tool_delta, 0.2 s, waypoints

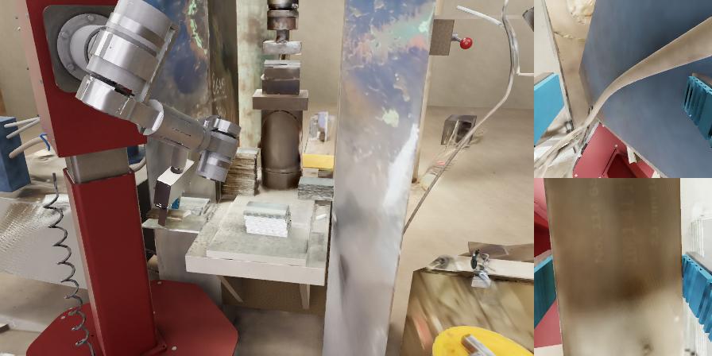R -297 546 1070, -27 94 20, 28 -12 95, 69. L -444 75 1396, 48 83 28, 84 -35 -41, 74. Camera 550, 0 37 93, 100 0 0

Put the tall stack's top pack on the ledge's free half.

R499500503500500500459
